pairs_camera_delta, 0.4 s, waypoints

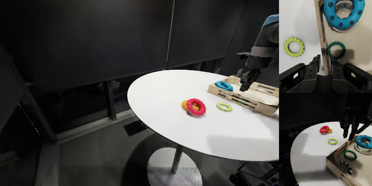R 536 -29 564, 2 87 49, 91 -22 35, 20. Camera 364, -2 -87 -50

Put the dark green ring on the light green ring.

position x=+25 y=-23 z=-2 rotation rx=+0.2 ry=+0.9 rz=+0.5
